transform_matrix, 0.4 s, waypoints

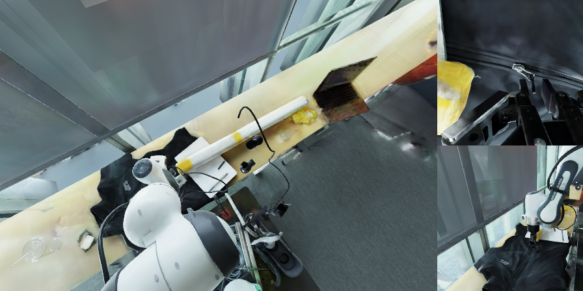R 569 53 42, 0 0 -100, -26 96 1, 22. Camera 336 -93 986, 27 -18 -94, -51 -86 2
matrix: -0.964 -0.265 -0.005 0.569 -0.265 0.964 0.005 0.053 0.004 0.006 -1.000 0.042; gripper: 0.022

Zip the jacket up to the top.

matrix: -0.966 -0.258 -0.010 0.572 -0.258 0.966 -0.004 0.054 0.010 -0.001 -1.000 0.037; gripper: 0.000
